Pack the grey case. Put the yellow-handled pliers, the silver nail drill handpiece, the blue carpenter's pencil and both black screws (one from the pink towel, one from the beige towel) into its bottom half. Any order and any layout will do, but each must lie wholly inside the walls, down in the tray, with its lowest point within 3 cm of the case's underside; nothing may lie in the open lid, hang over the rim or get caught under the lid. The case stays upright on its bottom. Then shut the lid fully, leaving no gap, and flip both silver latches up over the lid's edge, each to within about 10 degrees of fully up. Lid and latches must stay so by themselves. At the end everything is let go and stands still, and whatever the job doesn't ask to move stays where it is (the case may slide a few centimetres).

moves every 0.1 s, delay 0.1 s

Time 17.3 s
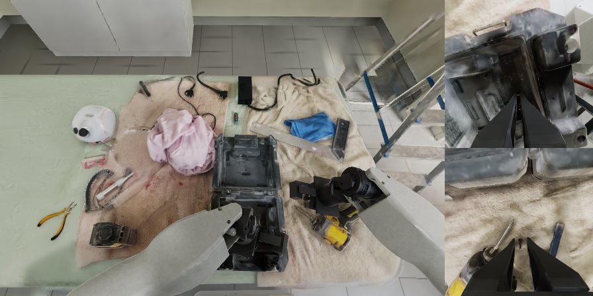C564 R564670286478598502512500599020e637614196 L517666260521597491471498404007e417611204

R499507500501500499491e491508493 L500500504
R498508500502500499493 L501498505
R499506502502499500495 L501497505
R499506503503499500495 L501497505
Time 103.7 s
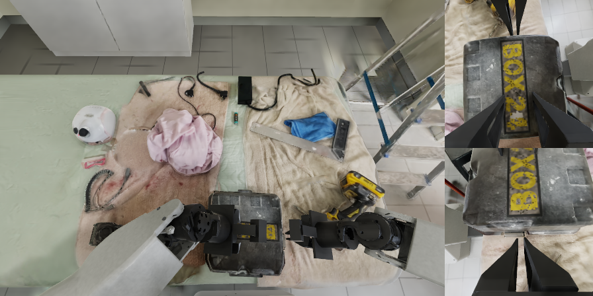C564 R542657261443582504506500600010e664576210 L510647263548588501491506401046e402604191

R492499495 L481532496498496507500
R493499494 L480532496497496508500
R494499495 L480532496497496508500
R493499494 L480532496498496508500
R493499494 L480532496498496508500
R494499495 L480532496497496508500
R494499495 L480532496497496508500
R494499495 L480532496498496508500
R505496494500499501519 L489519496498496508500
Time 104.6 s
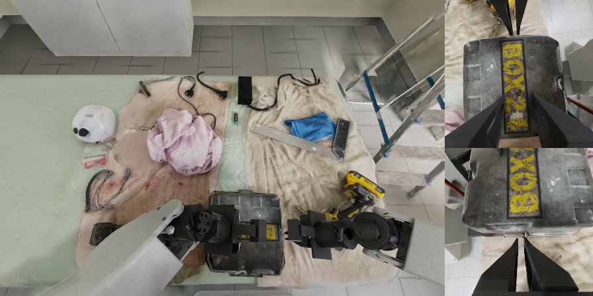C564 R542657261444582503507500600010e664577210 L510647263548588501491506401046e402604192

R516492494500499501519 L497507495497496508500
R523490493499499501511 L502498495498497506500
R530482499499501499510 L493484495498498502500
R531473503500501499509 L483470495498500499500
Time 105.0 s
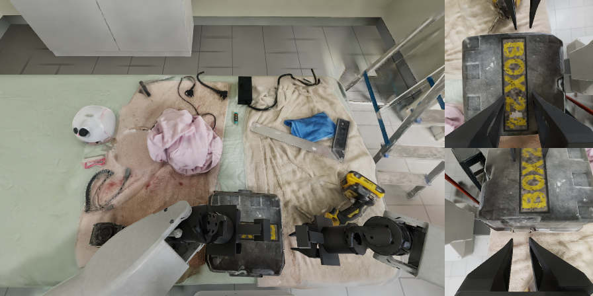C564 R546654258442581501504502600030e667573207 L509647262542591501495504400046e402604193

R526468504501501500513 L468477499500500497500
R523470506502501499509 L460491501501499496500e476484472
R520477502501501499505 L462504494498499496500e479487468
R512487502 L465508489497500495500
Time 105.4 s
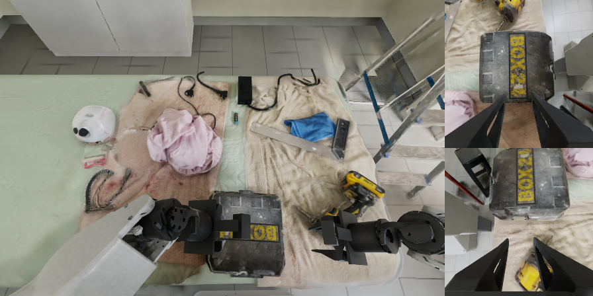C564 R554643258442581502505501600044e673565202 L498638263547588502495505400046e394597188

R507496502 L464506493498500495500
R504499501 L464505498499499496500
R502499501 L474505498
R503500502 L481506497499500498500
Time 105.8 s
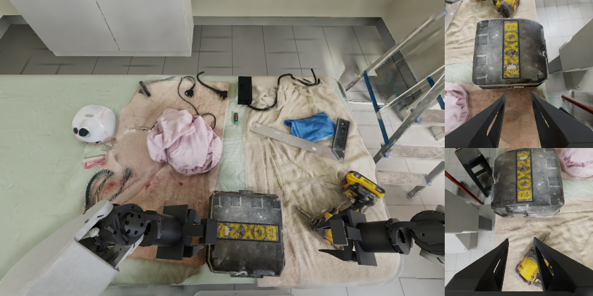C564 R557641258442581502506501600044e675563200 L486639261553585500495503400046e387591178

R502500502 L484505499499501496500
L483505499499500497500
L482506501499499499500
L487503500
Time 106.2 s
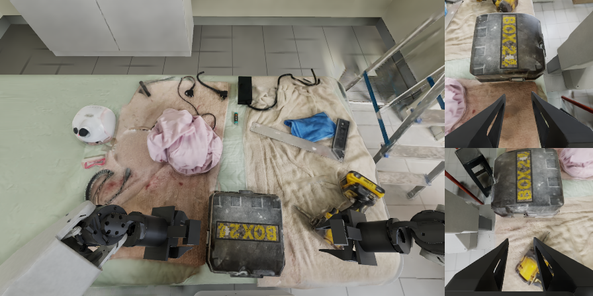C564 R557640259442581502505501600044e675563200 L480640260558582499494502400046e384588175

L489503501500499499500
L491502501500499498500
L490503500
L490503500500500499500
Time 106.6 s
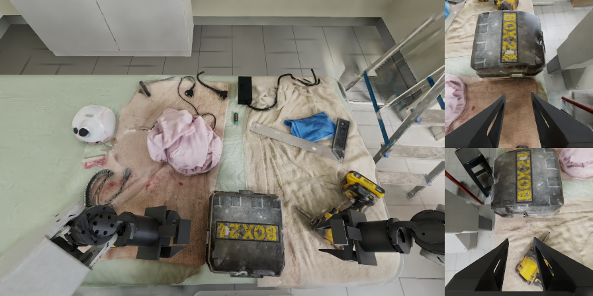C564 R557640259442581502505501600044e675563200 L477641260560580499495502400046e382585173

L492502501
L494501501
L497501501
hold
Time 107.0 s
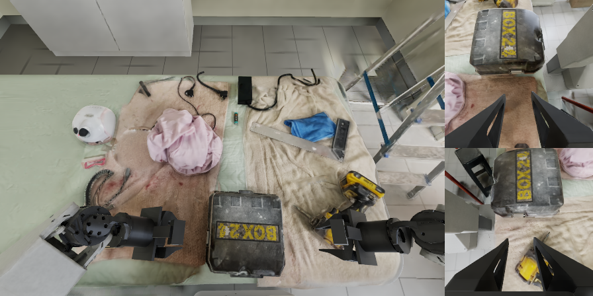C564 R557640259442581502505501600044e675563200 L475642260560580499495502400046e381584172

hold
hold
hold
hold
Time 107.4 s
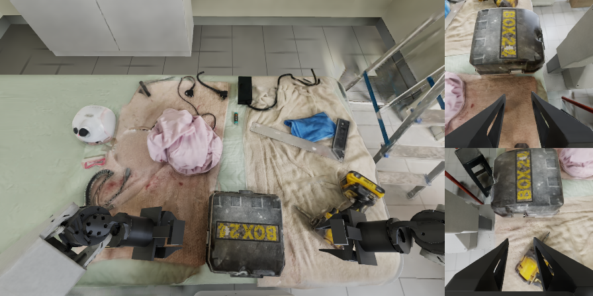C564 R557640259442581502505501600044e675563200 L475642260560580499495502400046e381584172

hold
hold
hold
hold
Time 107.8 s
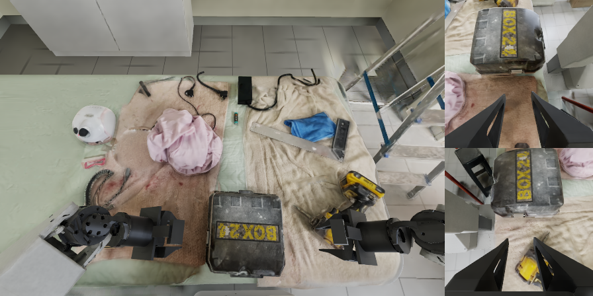C564 R557640259442581502505501600044e675563200 L475642260560580499495502400046e381584172

hold
hold
hold
hold
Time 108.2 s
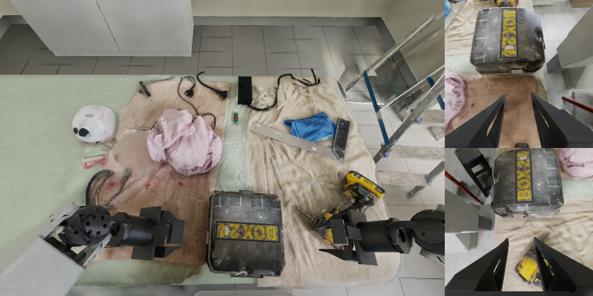C564 R557640259442581502505501600044e675563200 L475642260560580499495502400046e381584172

done
